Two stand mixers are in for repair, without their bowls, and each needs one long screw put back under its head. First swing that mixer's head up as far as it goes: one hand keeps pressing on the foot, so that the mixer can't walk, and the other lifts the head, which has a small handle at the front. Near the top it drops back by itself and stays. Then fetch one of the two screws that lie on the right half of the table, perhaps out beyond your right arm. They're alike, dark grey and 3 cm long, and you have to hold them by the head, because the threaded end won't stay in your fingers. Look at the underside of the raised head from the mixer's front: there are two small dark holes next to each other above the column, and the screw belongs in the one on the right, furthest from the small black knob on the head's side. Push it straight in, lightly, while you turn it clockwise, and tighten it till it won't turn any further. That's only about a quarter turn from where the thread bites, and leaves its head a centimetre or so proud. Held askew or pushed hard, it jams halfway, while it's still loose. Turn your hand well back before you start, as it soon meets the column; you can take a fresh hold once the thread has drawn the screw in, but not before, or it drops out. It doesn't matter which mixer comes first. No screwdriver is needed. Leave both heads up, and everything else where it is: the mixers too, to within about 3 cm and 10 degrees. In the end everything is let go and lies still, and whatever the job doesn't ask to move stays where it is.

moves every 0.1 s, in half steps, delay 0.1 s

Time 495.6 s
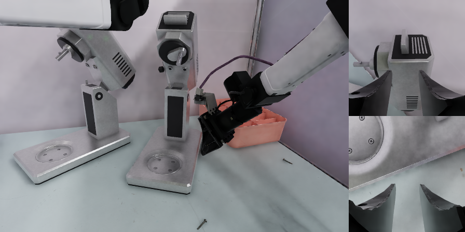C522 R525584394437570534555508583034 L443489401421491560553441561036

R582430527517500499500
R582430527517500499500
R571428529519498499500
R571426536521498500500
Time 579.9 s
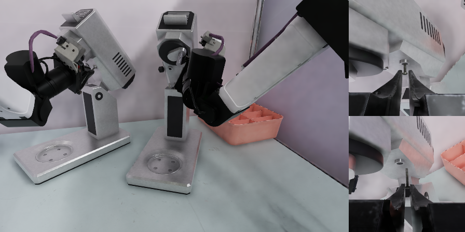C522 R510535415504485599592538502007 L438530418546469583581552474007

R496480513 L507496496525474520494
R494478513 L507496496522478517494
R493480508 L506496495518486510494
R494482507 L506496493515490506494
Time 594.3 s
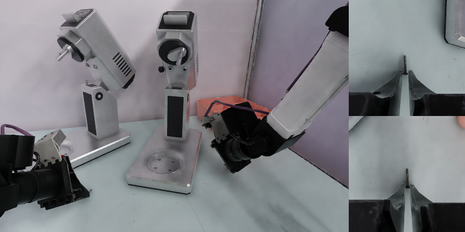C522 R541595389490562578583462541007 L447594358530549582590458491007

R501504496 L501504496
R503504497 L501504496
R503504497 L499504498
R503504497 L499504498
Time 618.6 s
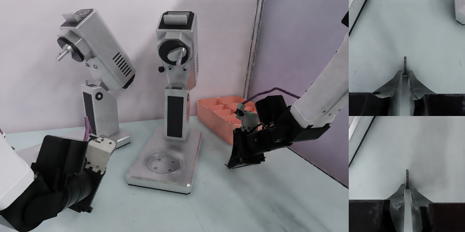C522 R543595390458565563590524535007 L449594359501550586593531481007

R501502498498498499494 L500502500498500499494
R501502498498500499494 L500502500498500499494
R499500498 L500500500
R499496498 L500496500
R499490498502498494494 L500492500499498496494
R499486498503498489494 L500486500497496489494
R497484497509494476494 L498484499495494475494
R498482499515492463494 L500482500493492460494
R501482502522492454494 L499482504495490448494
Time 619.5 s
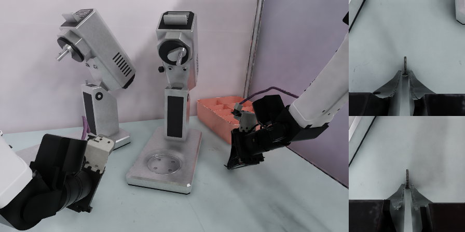C522 R542595389460566563591519537007 L449594358502552586595527482007

R506482508526492447494 L503482505494490442494
R511484512529494446494 L507482506496492438494
R515486513529494446494 L510482503496492438494
R517492513525498457494 L512484502496492438494
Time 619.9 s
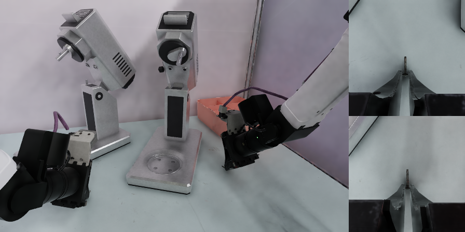C522 R540595388470568567589496545007 L447594359509554584599503487007

R519496514520500466494 L512488502495494440494
R521500515516502480494 L515492500498496451494
R519502514512504487494 L516498501501498463494
R516502511509504492494 L518500503503502476494
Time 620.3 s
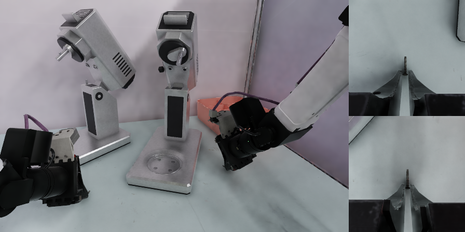C522 R540595388478567571586480547007 L446594359517554582597478494007

R513502506506504493494 L514502502503502484494
R511502503504502495494 L511502499503502490494
R510502501 L509502497500502492494
R510502501 L507502496502502494494
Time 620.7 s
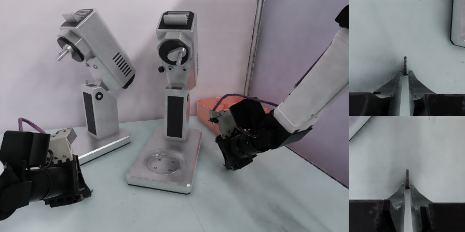C522 R541595389479566572586477546007 L447594359521551583596472493007

R508500500 L506502495
R508500502 L506502495
R506500502 L503502497
R504500501 L503502497
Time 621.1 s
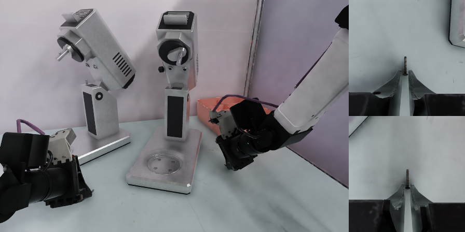C522 R542595389480565573586476545007 L448594359522550584595471493007

R502502501
hold
hold
hold
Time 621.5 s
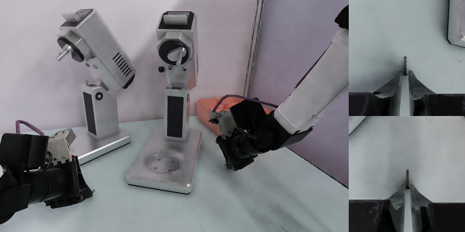C522 R542595389480565573586475545007 L448594359523550584595470492007

hold
R498500499500500500516 L500502500498500501516
R499500498500500500516 L500502500498500501516
R499500498499500502514 L500502500498500501515
R497504495 L492506500
R495504494 L490506499497496503500
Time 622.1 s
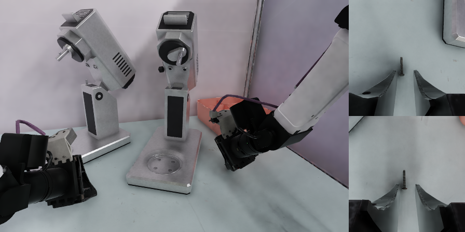C522 R543594390482564575586473543021 L449593359526549583594468490021

R493504494 L490506499497496503500
R492504493 L490506499497496503500
R493504494497498503522 L490498505501494504523
R495504494497498503522 L490490514505494504522
R496496493496498501518 L487472521509494505517
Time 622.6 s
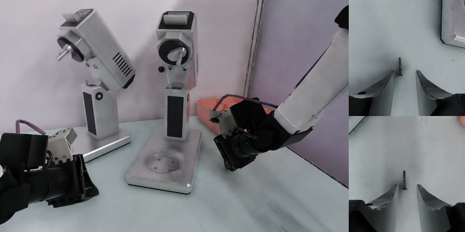C522 R542594390482564575586474543034 L450593359527548584594467489035

R499492489494498500500 L484458526511492505500
R499472489494498500500 L486438527511492505500
R500452492 L486418525511492505500
R503448497494502505478 L486420525512494510478
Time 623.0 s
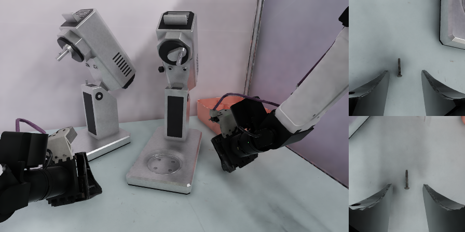C522 R542594389480566573586476545043 L450592359526549583594467490043

R501442511498504512478 L491424531517496513478
R496438526500508527483 L493438529517500526483
R497434537499512539500 L494450521518502539500
R496446543503512540500 L499448518519506547500
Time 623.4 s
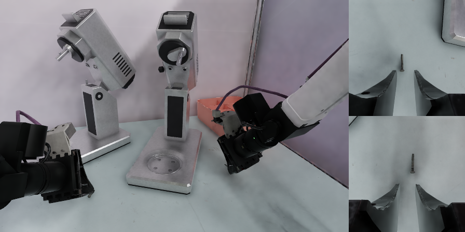C522 R543594384478573565586484548022 L448591357523554581596472492022

R489458543506510537500 L501440523522510552500
R484468539511506526500 L498442529524508553500
R484474539516504517500 L493446531526506554500
R488472540517504511500 L494450536527504542500
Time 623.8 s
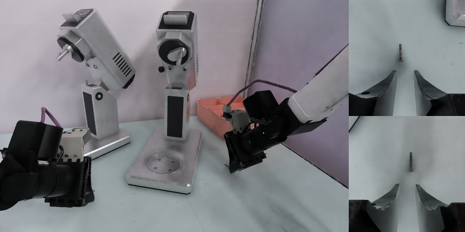C522 R544594384470573561590500544022 L450593354517560578599493485022

R494468542519504508500 L492452539527502529500
R496466541519504506500 L492456541526498518500
R498464541520504504500 L494460542525498514500
R499466539520504504500 L498466541524498509500
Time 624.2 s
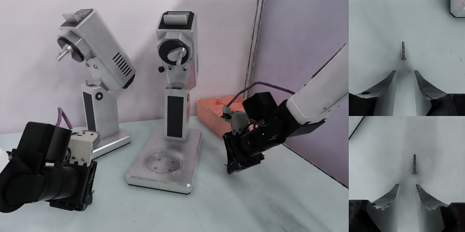C522 R542595384468573561590502544022 L449594353511561579598506482022

R499466539520504504500 L503466540525500507500
R500468535518504503500 L505460539526498504500
R500472529514504502500 L504460535524498503500
R500478521510504501500 L503460530522498502500
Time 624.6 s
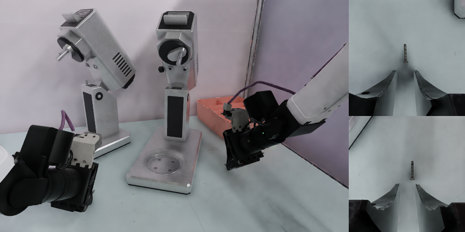C522 R542593387468569564590502544022 L449595355510560580598509482022

R500484515506502500500 L503460530520498502500
R500486513 L503460530520498504500
R502488509 L503460530520498504500
R500490508 L504462528518500501500
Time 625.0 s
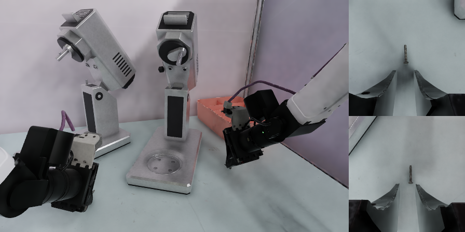C522 R542592388468568566590501543022 L449594355509559581598510482022

R501492504 L503466526516500501500
R499496502 L502472521513500500500
R501498498 L502478515509500498500
L501484511
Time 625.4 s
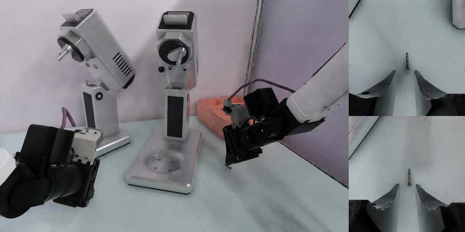C522 R542591389468567567590500543022 L449592357508554584598512483022

L502488507
L502490507
R501502496 L501490504
R501504496 L501492504
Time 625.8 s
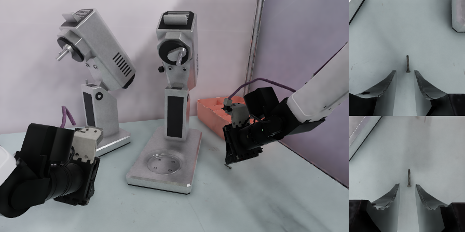C522 R542590389468566568590500543022 L449591358508553584598512483022

R501504496 L500494500
R501504498 L500496500
hold
hold
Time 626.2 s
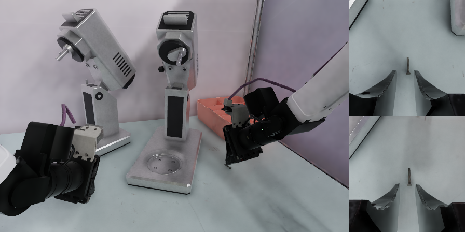C522 R542590389468567567590500543022 L449590359508552585598512483022

L499504498
L499504498
L501504496
L501504496
L501504496
L499504498
R500504500 L499508498
R500506500 L501510496
R502514501 L503516497498498499500
R502520501 L503522497
R502520501 L501522498
R502524501 L502528499
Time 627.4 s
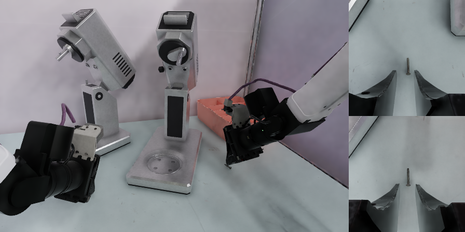C522 R542591389469567567591500542022 L449590359508552585598512483022

R500526500 L503534497
R501526498 L503532497
R501526496 L503530497
R502524492 L502528494
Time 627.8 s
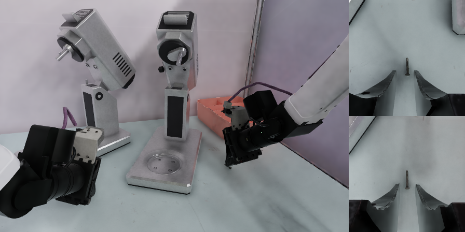C522 R542593390469567567591500542022 L449592359508552585598512483022

R503522490 L502526494
R503522489 L502524492
R504524487 L501524490
R505524485 L501522490
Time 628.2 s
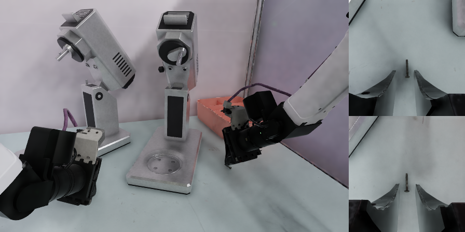C522 R542592391468566568591500542022 L449592360508551585598512483022

R505524485 L502524488
R505522485 L500522487
R502512492 L501516490
L499506496
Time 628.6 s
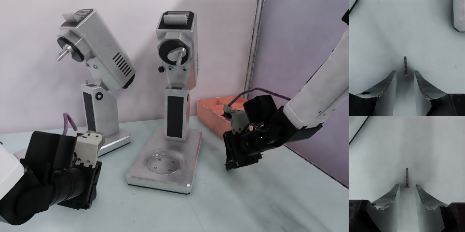C522 R543595389469567567591500542022 L449594359508552585598512483022

L499506496
L499504496
L499504498
L499504498
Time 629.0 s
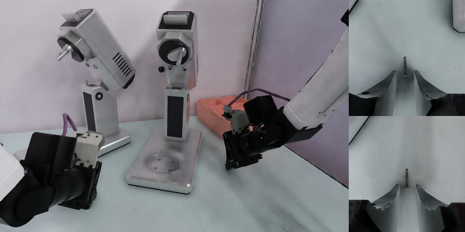C522 R543595390469567567591500542022 L450594359508552585598511484022

L499506498
L499504498
R499504498500500500491 L499508496498498501491
R499506498500500500491 L497510495498498501491
R501506498500500500491 L497510495498498501491
R501506498 L495508494
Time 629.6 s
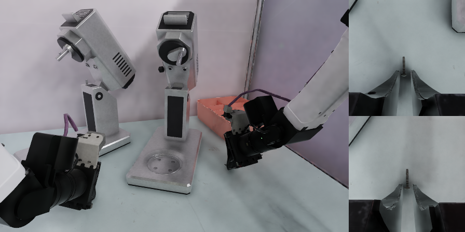C522 R543595390468566568591500543013 L450594359508551585598511484013

R501506496 L495508494
R501506496 L495508494
R502506494 L495508494
R501506496 L495508494
R501506496496500499489 L495508494498500501489
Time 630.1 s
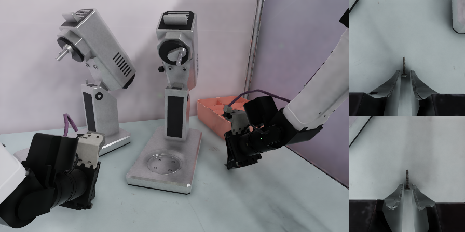C522 R542595390468566568590500543011 L450594359508551586598511484011

R502506494496502499489 L495508494498500501489
R502506494496502499493 L497508495498500501494
R504506495496502499494 L497508495498500501494
R502506494496500499494 L497508495497500503494
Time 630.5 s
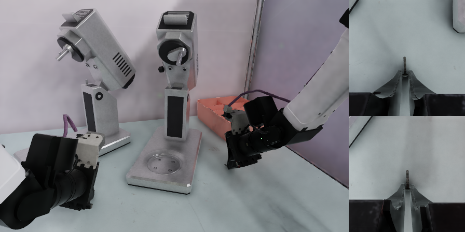C522 R542595390468566568590500543007 L450594359508551586598511485007

R502498494 L497500497
R501490496 L499490498
R502476494 L499476498496502501494
R502464494 L498464499
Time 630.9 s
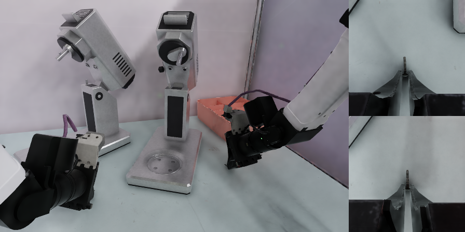C522 R542595390468566568590500543007 L450594359507551586598512485007

R501456496 L499456502
R498450506 L503448509
R493450517507500504494 L507448519507504496494
R491450524511500505494 L510448524512504495494
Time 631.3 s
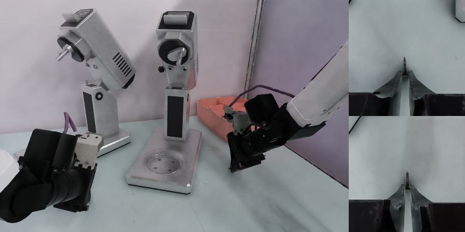C522 R544595386470571563590501543007 L449594355506557582598512484007

R489450530513502506494 L510448528514504494494
R488450532515502505494 L512448531516504494494
R488450532515502505494 L512448531516504494494
R488448532517500507494 L512448531516504494494
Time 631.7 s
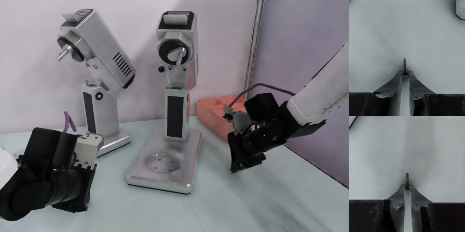C522 R544595385470572562590501543007 L448594355506558581598513484007

R491452531515502506494 L510448530516504494494
R493462525513500506494 L510454528516504496494
R494482513508500502494 L505472518509502497494
R497498503 L502492507
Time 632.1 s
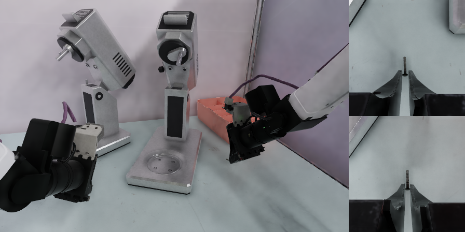C522 R543589389469568567591500543007 L450589358508553584598512483007

hold
hold
hold
hold
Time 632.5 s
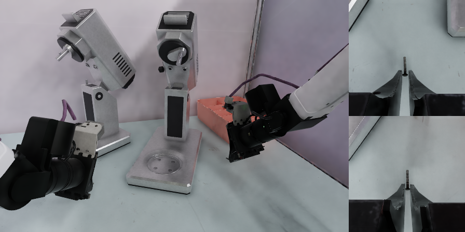C522 R543588389468567567591500543007 L450588358509553585598511483007

R502504499
R502506499
R503506497
R501508496
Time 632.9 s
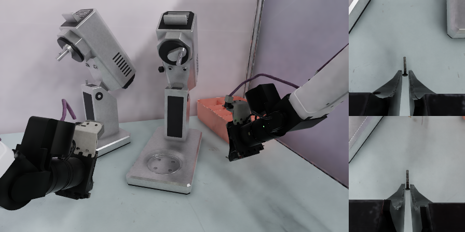C522 R543588390468566568591500542007 L450587359509552585598511483007

R501508496 L499504498
R501508496 L499504498
R501508496 L499506498
R496502499499502502494 L498500506502502501494
R489494503503504503494 L496492513504502501494
R475474513514510510494 L491474537515508500494
R460458522521514515494 L489458557521512498494
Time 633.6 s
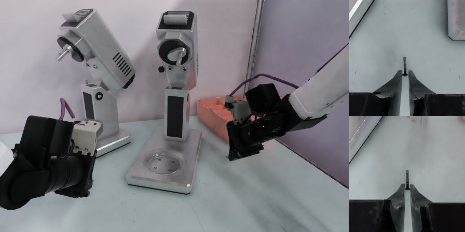C522 R542588390469566569591500541007 L449587360509551586598511483007

R441436530531518522494 L483432585534520498494
R433420536538522526494 L482410601544524499494
R434406541543526530494 L484398608551530498494
R435398543546528535494 L487392607554534501494
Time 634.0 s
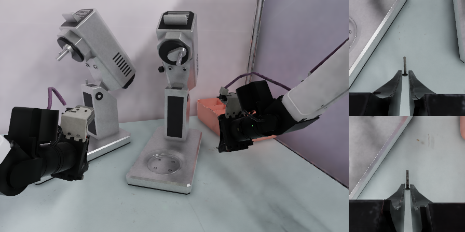C522 R534581394469554578593503536007 L444579371513538591597512481007

R439394542545530537494 L488390603554536501494
R441390543545532537494 L488388597555536504494
R439388542545532538494 L490388591555536504494
R439378544546532541494 L489390584555536506494
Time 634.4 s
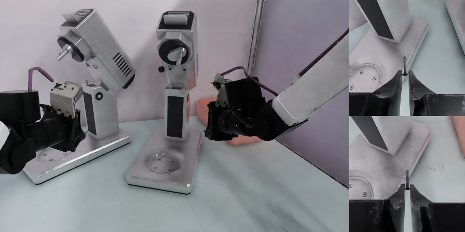C522 R524570397472534590596510526007 L438565387524515596595518474007

R441368543549532544494 L491392581555536506494
R444366540549534544494 L488394576554536508494
R450370535548532543494 L492400569550534507494
R454374534543532544494 L494408561548534508494
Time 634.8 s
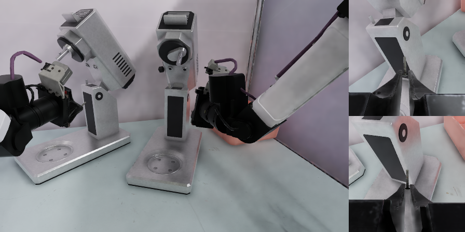C522 R514557402480511597596521518007 L433550401536491593590528467007

R467386532536528540494 L505424547538530505494
R478398531531524534494 L511438541530526505494
R490418528524518526494 L519458529518520501494
R494436525516512517494 L522468525511514499494
